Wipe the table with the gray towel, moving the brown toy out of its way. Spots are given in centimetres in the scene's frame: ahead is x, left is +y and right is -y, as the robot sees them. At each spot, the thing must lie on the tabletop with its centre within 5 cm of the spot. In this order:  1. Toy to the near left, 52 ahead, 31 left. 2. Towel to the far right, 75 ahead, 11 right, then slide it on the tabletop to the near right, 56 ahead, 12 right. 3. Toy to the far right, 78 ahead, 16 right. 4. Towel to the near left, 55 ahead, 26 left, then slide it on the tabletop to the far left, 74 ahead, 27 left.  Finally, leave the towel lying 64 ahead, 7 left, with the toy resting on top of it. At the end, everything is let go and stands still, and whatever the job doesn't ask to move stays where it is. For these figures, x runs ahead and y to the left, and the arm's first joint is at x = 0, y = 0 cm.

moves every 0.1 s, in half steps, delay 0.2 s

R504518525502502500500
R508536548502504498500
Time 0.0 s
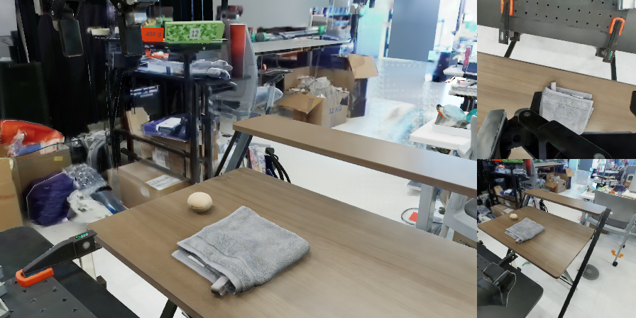C520 R469519356506600496416507554089e400411268

R508544558
R510554573504506499500
R512556583504506499500
R515556590504508499500
R514542571502506500500
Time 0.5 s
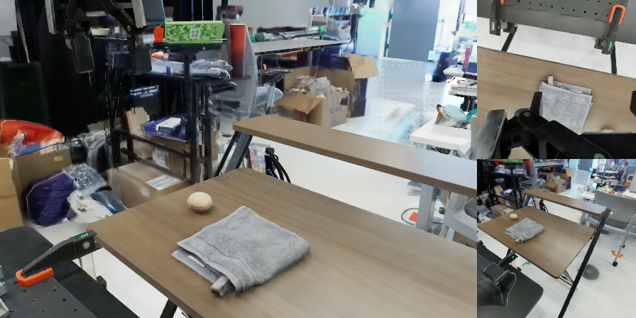C520 R470525363507600498417507555089e405409274

R516544574502506500500
R521546579502506498500
R524552587503506496500
R521542568503506496500
R521546570502506498500
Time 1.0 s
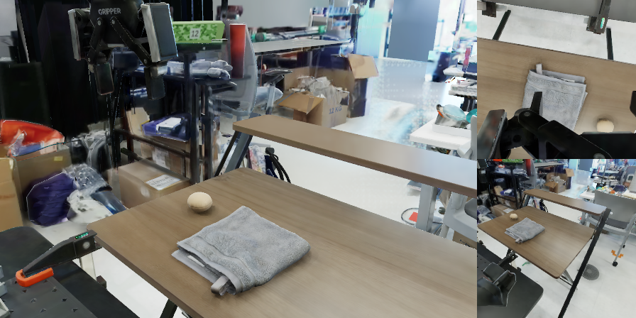C520 R471533375507600501418505557089e414408286

R524548575503506496500
R526552586505508497500
R523542569503506496500
R522548573502506498500
R524550577505506497500
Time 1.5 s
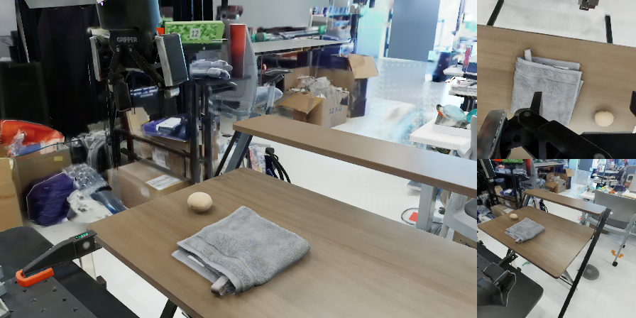C520 R472542387508600503420505560089e424409298

R524554587505506497500
R521544570504506499500
R518548574504506499500
R519550580505506497500
R519554590505506497500
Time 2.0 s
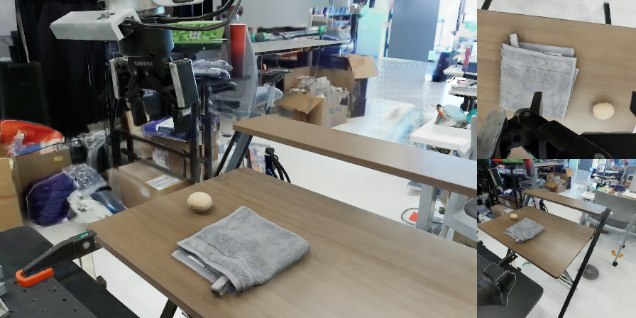C520 R475550398509599505422504562089e433414309

R516544574505506497500
R520548576505506497500
R523552579505506497500
R526556588505506495500
R523546571505506497500
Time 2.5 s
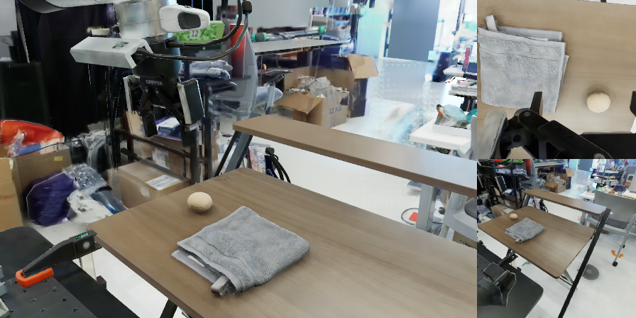C520 R476559409510599507424503564089e440420320

R522550575505506497500
R525552579505506495500
R528556588507506495500
R522546573505504495500
R524554573505504495500
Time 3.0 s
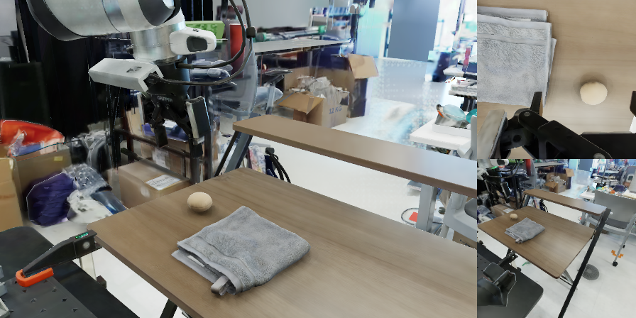C520 R478567421510599509425502567089e445428330

R526558573505506495500
R527562578507506493500
R523552567505506495500
R523554557505504495500
R523548546505504495500
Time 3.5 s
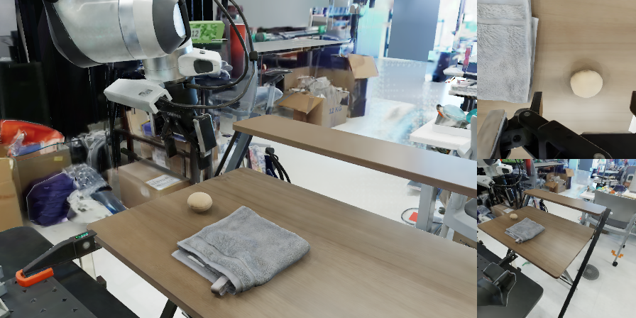C520 R480577432511599511427500569089e448438339

R524544540505504495500
R523538534503504494500
R519532532503504494500
R517524529503502494500
R516520527503502494500
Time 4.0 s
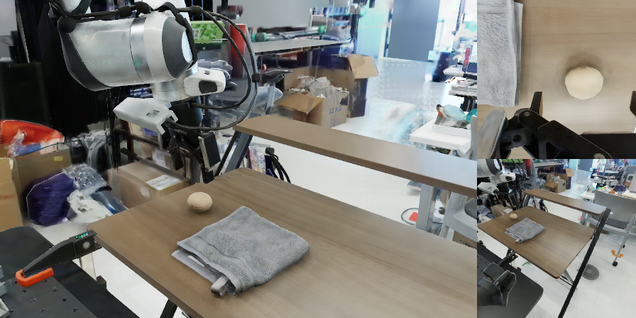C520 R482585437512599513429500570089e449446344

R516518525503502494500
R516518523503502494500
R514520523503502494500
R513514520503502494500
R513510518503502494500
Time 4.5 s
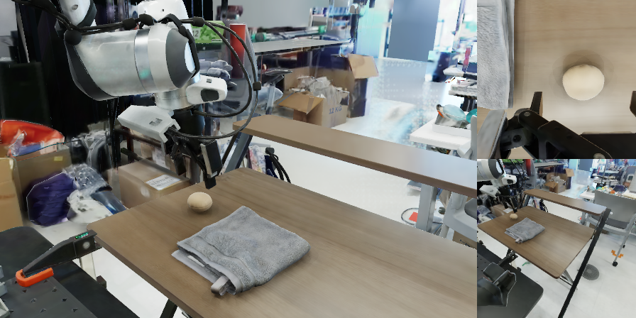C520 R482589439512598513429500571089e450450347

R512504514503502494500
R512502512503502494500
R512500512
R512500512
R509500510
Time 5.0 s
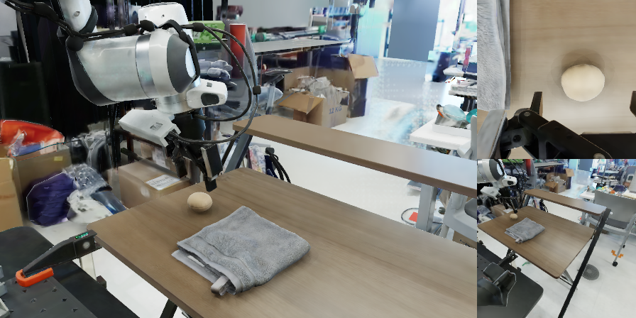C520 R483590440513598514430499571089e450451348

R505502507
R504502503
hold
hold
hold
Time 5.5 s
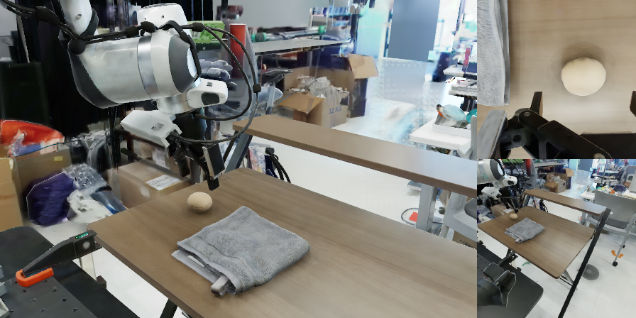C520 R484590442515598514430500571089e449452349

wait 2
R498516502
R496532501
R495542503
R497538504
R499534506
R501526506
R501522506
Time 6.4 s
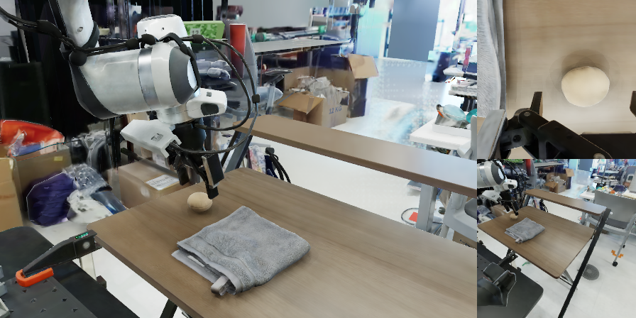C520 R483595441515598514430500571089e449455350

R501520506500498500500
R501520506
R501520506
R501520504
R501514504
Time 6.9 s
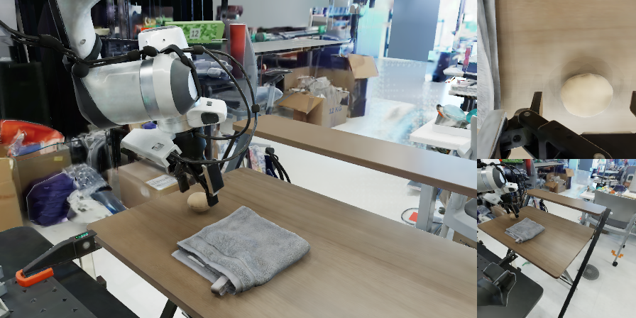C520 R483600442515598514430500571089e450459351

R501508504
R501504504500498500460
R502500502500498500460
R500500502500498500460
R500500500500498500460
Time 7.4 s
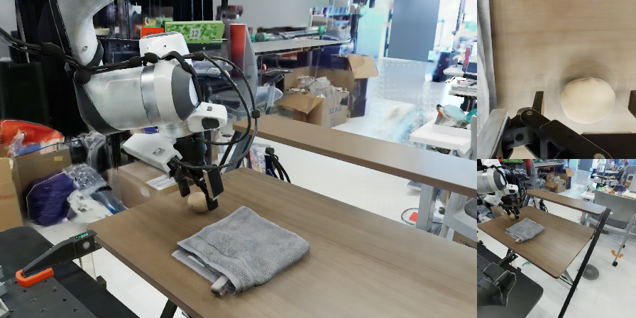C520 R483602442515598514430500571081e450461352

R500500500500498500460
R500500500500498500460
R500500500500498500460
R500500500500500500460
R500500500500500500460
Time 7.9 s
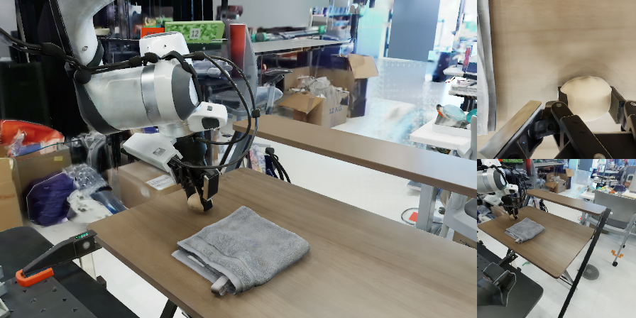C520 R483602443515598515430500571044e450461352

R500500500500500500460
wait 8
R491466492
R484432487
R454404472
R425384453
R401402437
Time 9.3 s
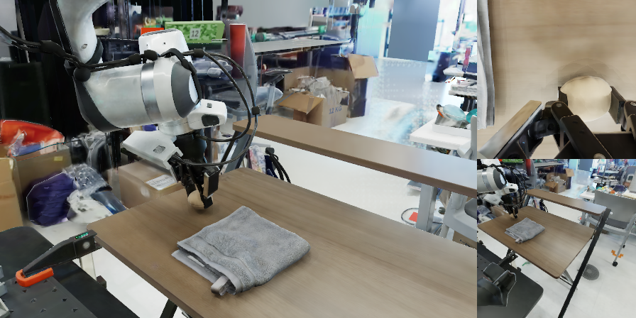C520 R483599444515598516429500570044e449459352

R391428427496504501490
R391452423496506501490
R397478426496506501490
R402492429498506502490
R410500434
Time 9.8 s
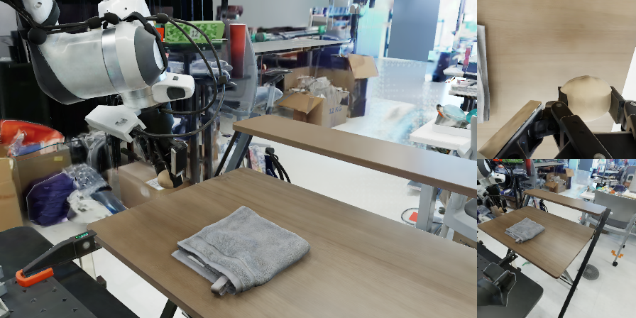C520 R467587439515598516428500569044e441446348

R436518449
R460530461
R480536472
R491540480
R494536487
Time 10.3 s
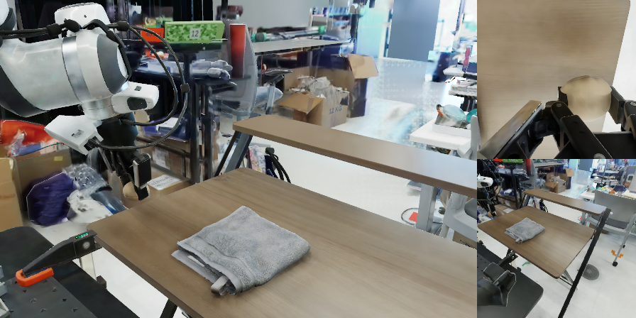C520 R453591432514598515428500570044e433443349

R497532491
R500526498
R502522502
R502520502
R502520502
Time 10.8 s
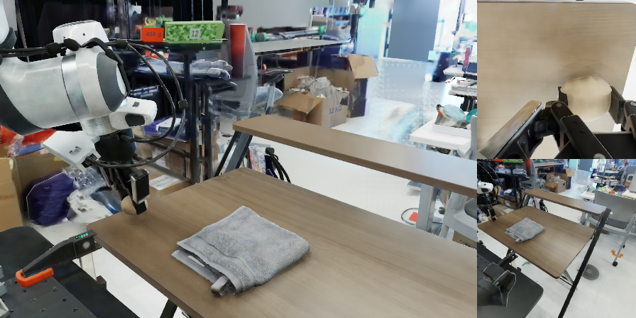C520 R452597430514598514429500570044e432447351

R502520502
R502518502
R500514502
R498508502
R498504502500504498526
